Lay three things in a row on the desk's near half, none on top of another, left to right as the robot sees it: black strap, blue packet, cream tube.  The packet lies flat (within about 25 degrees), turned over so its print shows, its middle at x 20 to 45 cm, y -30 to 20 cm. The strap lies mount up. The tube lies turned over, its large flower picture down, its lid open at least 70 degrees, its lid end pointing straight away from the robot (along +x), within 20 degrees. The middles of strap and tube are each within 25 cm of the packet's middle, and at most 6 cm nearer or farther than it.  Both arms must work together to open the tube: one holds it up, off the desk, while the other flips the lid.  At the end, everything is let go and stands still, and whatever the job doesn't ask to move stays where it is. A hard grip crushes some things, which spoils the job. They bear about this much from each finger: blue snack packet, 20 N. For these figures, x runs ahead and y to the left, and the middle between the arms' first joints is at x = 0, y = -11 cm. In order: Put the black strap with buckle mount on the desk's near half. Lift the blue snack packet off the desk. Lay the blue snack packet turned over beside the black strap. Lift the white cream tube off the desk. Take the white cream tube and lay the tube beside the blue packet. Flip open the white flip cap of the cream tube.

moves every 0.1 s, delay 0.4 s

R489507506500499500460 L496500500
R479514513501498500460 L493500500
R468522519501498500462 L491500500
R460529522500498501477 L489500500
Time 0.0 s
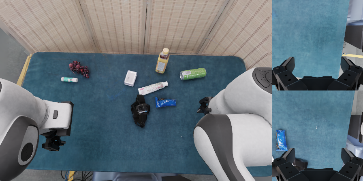C567 R559646279500600495505495400085e565557165 L435643273500600498506498400085e441557156

R456533522498498501491 L488500500
R466528517 L490500500
R466526518498499501500 L489500501
R465524521 L489500501
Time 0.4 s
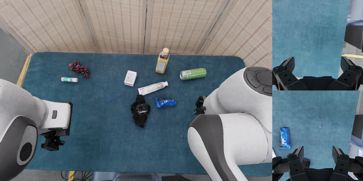C567 R556647281501600497507497400054e565556166 L434643273500600498507498400085e441557156

R460525524499499502500 L487500501
R466521519 L488501501
R465523519498499502500 L488501501
R464525520 L487501501
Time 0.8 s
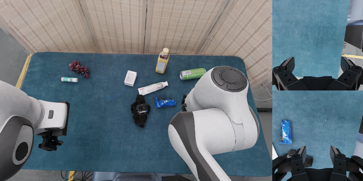C567 R546656287502600498511498401045e564552178 L432643273501600499507498400085e441557156

R460527523499499502500 L487501501
R466523518 L488501501
R464524519 L487502501
R463525520499499502500 L487502501
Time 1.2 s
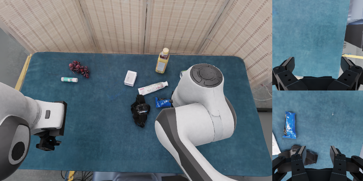C567 R538660292502600498513498401045e562550186 L431643273502600499507499400085e441557156

R460527523 L486502501
R467523519 L488502501
R466525519499499500500 L487502501
R468525520 L488502502
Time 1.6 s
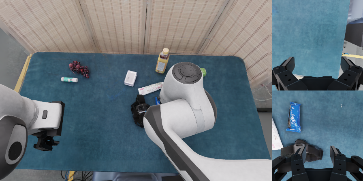C567 R528667298501600499515499401045e560550198 L429643273502600499507499400085e441557156

R469524520500499499500 L487502502
R472523519500498499500 L488502502
R478518515 L489502502
R482516514 L489502502
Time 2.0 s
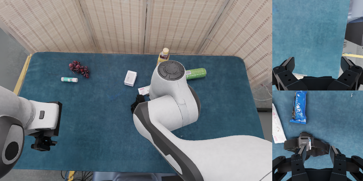C567 R519673303499600500517500401045e557550208 L427643273502600499507499400085e441557156

R486513512 L489502502
R487512511 L489502502
R488511509 L489502502
R489511508 L490503502
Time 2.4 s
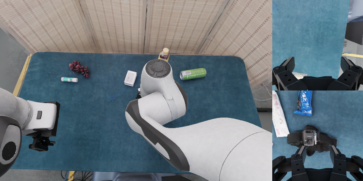C567 R512677307499600500518500402045e555552217 L426643273502600499507499400085e441557156

R489511508501499499500 L490503502
R490511508 L490503502
R490511508 L490503502
R492509506 L491503503
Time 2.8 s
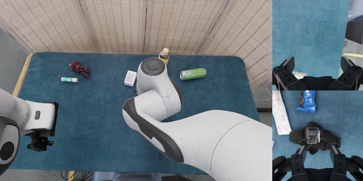C567 R509680309499600499519500402045e554553221 L425642272502600500507499400085e441557156

R494508505 L491503503
R496507504 L492503503
R497506503 L493503503
R497505503 L496502502
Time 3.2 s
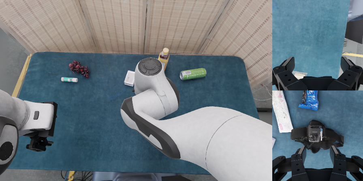C567 R506681311498600500520500402045e553554224 L424642272502600500507499400085e441557156

R497505503 L498502502
R497505502
R498504501
R499503501
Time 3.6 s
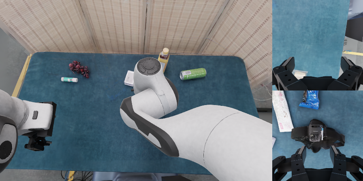C567 R506682311498600500520500402045e553554225 L423643273500600499506499400085e441557157

hold
hold
R501498500
R502498500
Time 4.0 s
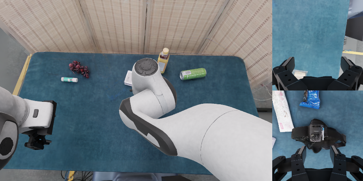C567 R505683312499600500520500402045e552555226 L422643273500600498506498400085e441556158

R502499499
R502499499
R502499499
R502499499
R502499499
R501512502500499499500
R499526505
R497541507500498500500
R495549507
R495550506
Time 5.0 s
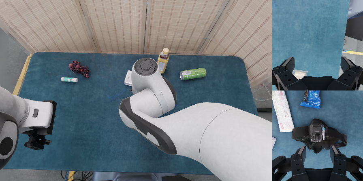C567 R505683312500600500520500402045e552555227 L422643273500600498506498400085e441556158

R495543505
R495529506499499500500
R495521506
R495516506
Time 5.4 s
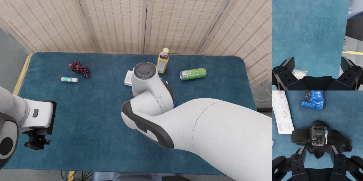C567 R505692314500600501521501402045e551557232 L422643273500600498506498400085e441556158

R496514505
R496514504
R497514503
R497514503
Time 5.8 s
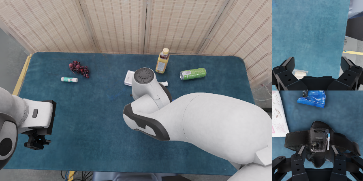C567 R505701314500600500522500403045e549561240 L422643273500600499506499400085e441556158

R497514503
R496514504
R496511504
R496508504
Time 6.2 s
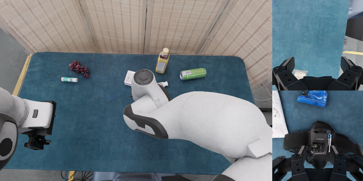C567 R505705314500600500523500403045e549563242 L422643273500600498506498400085e441556158

R496505504
R497503504
R497503503
R498502502
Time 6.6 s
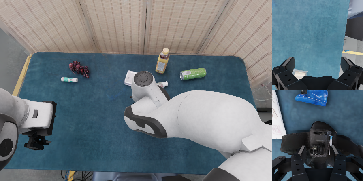C567 R505707314500600500523500403045e548564244 L422643273500600498506498400085e441556158

R499502501
hold
hold
hold
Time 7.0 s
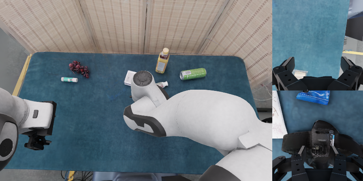C567 R504708315500600500523500403045e548565244 L422643273500600498506498400085e441556158

hold
hold
R501499499500500500460
R501499499500500500460
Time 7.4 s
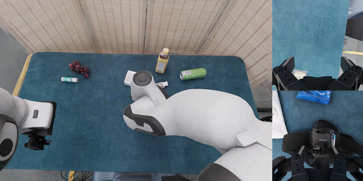C567 R504709315500600500522500403045e547565245 L422643273500600498506498400085e441556158

R501499499500500500460
R501499499500500500472
R501500498500500500485
R501500498500500500487
R501500498500500500488
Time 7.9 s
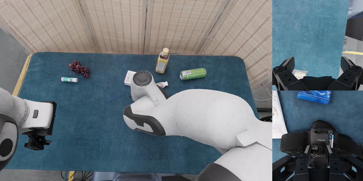C567 R504709315500600500522500403021e547565245 L422643273500600498506498400085e441556158

R501500498500500500488
R501500498
R501500498
R501500498
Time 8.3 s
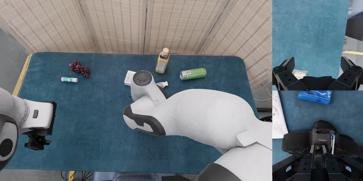C567 R504708315500600500522500403012e547565245 L422643273500600498506498400085e441556158

R501500498
R501486498
R501473498
R487460491
R474449482499501500490
R461455474499502501490
R455467469499503501490
R453480468498504501490
R455490468497504501490
R457494470497504501490
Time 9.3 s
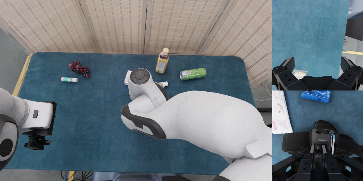C567 R501701315501600501523501403011e548563241 L422643273500600498506498400085e441556158

R457494473497504501490
R469494482498503501490
R467495484498503501490
R464496484498503501490
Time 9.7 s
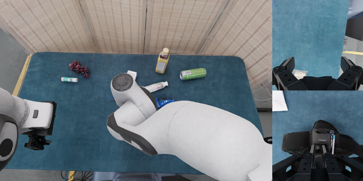C567 R487695306501600502520502402012e545560235 L422643273500600498506498400085e441556158

R457496482498503500490
R455505482497503500490
R458513484497502500490
R465519489
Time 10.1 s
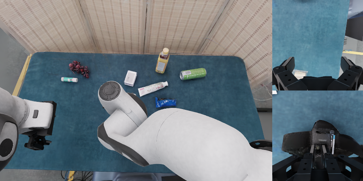C567 R477695299500600502518502402012e542560233 L422643273500600498506498400085e441556158

R472521495
R479515501
R484514505
R489512507
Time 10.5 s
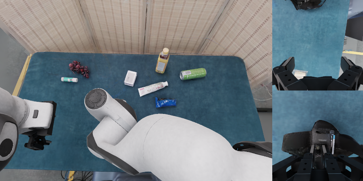C567 R467696292500600501515501401012e538561233 L422643273500600498506498400085e441556158

R491512508
R492511507
R492511507
R491510507
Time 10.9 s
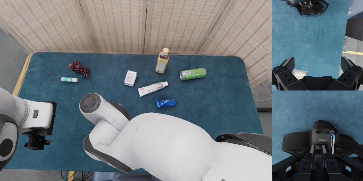C567 R463702289501600500515500401012e535564236 L422643273500600498506498400085e441556158

R491510507
R491509507
R491506508
R491503508
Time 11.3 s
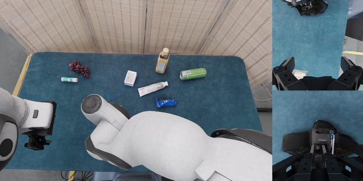C567 R463705289500600499515499401011e534566238 L422643273500600498506498400085e441556158

R491501508
R491500508
R491500507
R492500506
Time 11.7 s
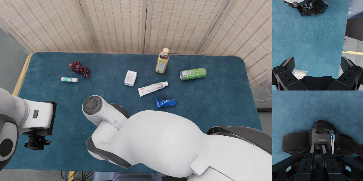C567 R463707289500600499515499401011e533567240 L422643273500600498506498400085e441556158

R495501504
R498501502
hold
R502500499
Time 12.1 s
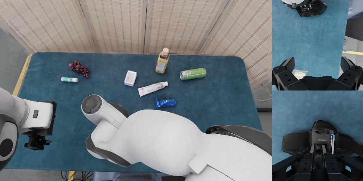C567 R462707291500600500515500401011e532568240 L422643273500600498506498400085e441556158

R502499499
R502498498
R502498499
R501498499
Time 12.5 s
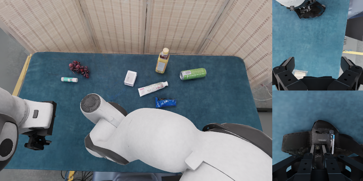C567 R460708292499600500515500401011e531569241 L422643273500600498506498400085e441556158

R501498499
R501498499
R501498499
R501498499500501500540
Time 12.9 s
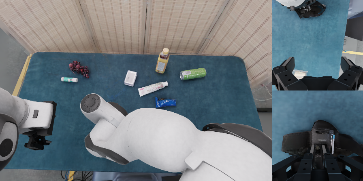C567 R460708291500600500515500401011e531569241 L422643273500600498506498400085e441556158

R501498499500501500540
R501498499500500500540
R501498499500500500540
R501498499500500500530
R501499499500500500518
R501500499500500500506
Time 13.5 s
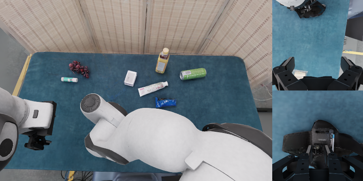C567 R461708291500600500514500401023e531569241 L422643273500600498506498400085e441556158

hold
R501501498
R501501498
hold
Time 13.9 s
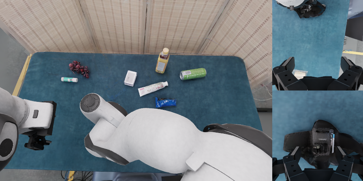C567 R460707292500600500514500401064e532568241 L422643273500600498506498400085e441556158

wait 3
R500487500
R500473501
R516463506
R531457510500499500500
R543467512
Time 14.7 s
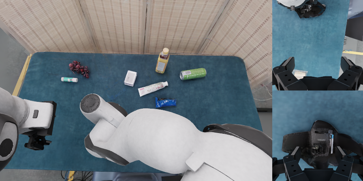C567 R461708291500600500514500401064e532568240 L422643273500600498506498400085e441556158

R551479513498498502500
R550491512497497502500
R548499511497497502500
R545502512498497503500
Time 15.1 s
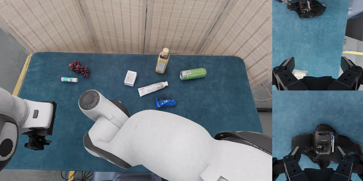C567 R465699294502600502514502401064e535564236 L422643273500600498506498400085e441556158

R541502512498497503500
R542501514499497503500
R542500515499497503500
R542499515500497504500
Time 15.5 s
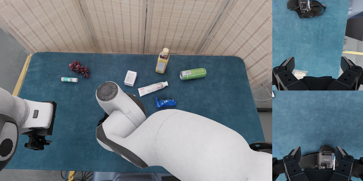C567 R480695299503600501515501401064e542560233 L422643273500600498506498400085e441556158

R542499516500497504500
R543499516500497504500
R542499516500497503500
R542499516500497503500
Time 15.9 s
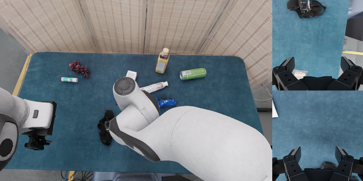C567 R494696303503600500517500401064e547558232 L422643273500600498506498400085e441556158

R542499516500497504500
R541500516500497504500
R541500516500497504500
R538500516501498503500
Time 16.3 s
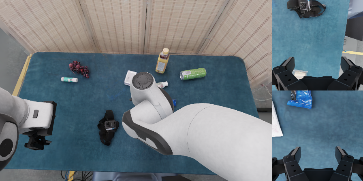C567 R508696307503600500519499402064e550557232 L422643273500600498506498400085e441556158

R532500514501498503500
R526499512501498503500
R516499508501498503500
R513499507501498503500
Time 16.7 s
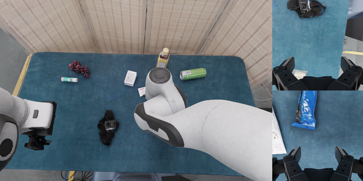C567 R521696312503600499520499402064e554557232 L422643273500600498506498400085e441556158

R510499507500498504500
R510499507500497504500
R511499507501498503500
R510500507501498503500
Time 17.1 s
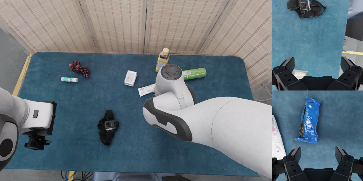C567 R529697315503600500521499402064e556557233 L422643273500600498506498400085e441556158

R509500507501498503500
R509500507501498503500
R508500506501498503500
R505500506501498503500
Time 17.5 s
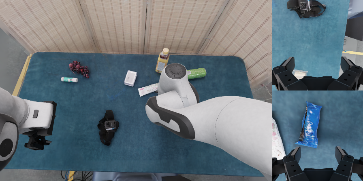C567 R533697316502600499521499402064e557557233 L422643273500600498506498400085e441556158

R502500505501498503500
R500500504501499503500
R500500504501499503500
R500500504501499503500
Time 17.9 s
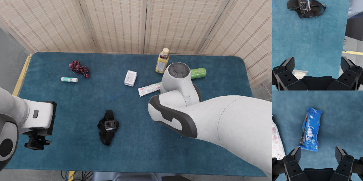C567 R535697316502600500522499402064e557557233 L422643273500600498506498400085e441556158

R500500503
R500500502
hold
hold
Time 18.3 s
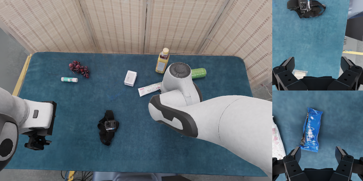C567 R536696317502600500522499402064e558557233 L422643273500600498506498400085e441556158

R498501499
R498501499
hold
hold
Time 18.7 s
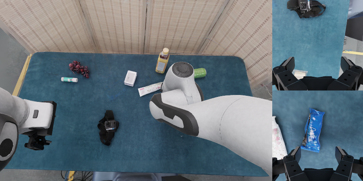C567 R536696318500600501523501403064e558557233 L422643273500600498506498400085e441556158

hold
hold
hold
hold
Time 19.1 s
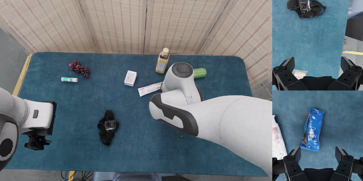C567 R536696317500600501523501403064e558557233 L422643273500600498506498400085e441556158

hold
R500511506
R500521511
R501533512
R501540512
R502540513
R502535514
R503524514
R503519513
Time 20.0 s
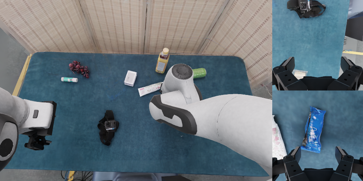C567 R536700318499600501523501403064e558558236 L422643273500600498506498400085e441556158

R503515511
R503514510
R503514509500499497500
R503515509500499497500
